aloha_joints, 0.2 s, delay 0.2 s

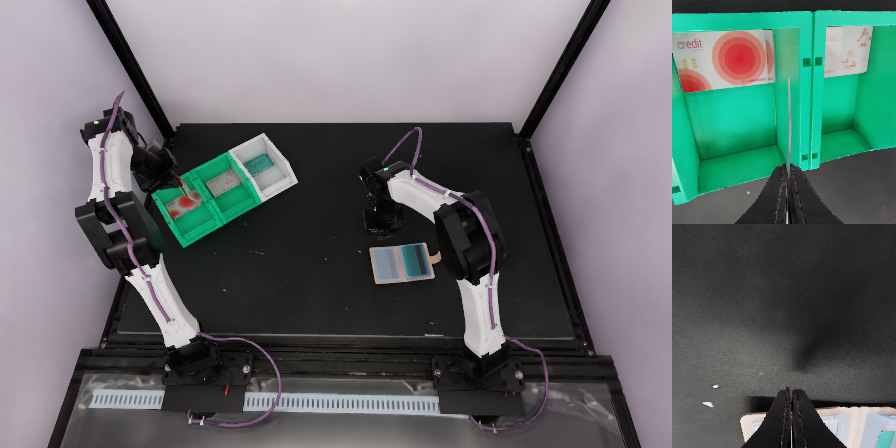R joints 30 122 91 -59 -4 24, 343 -99 30, -3 5 -100, 10 -99 -5, 0. L joints 23 122 116 -77 18 -13, 423 424 151, 23 -25 -94, 53 -78 33, 0. Camera -171 -12 956, 51 3 -86, 2 -100 -2
[0.397, 2.122, 2.016, -1.341, 0.312, -0.232, 0.00, 0.521, 2.126, 1.586, -1.029, -0.064, 0.413, 0.00]

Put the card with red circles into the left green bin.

[0.418, 2.161, 2.055, -1.405, 0.299, -0.233, 0.00, 0.520, 2.114, 1.584, -1.028, -0.065, 0.413, 0.00]
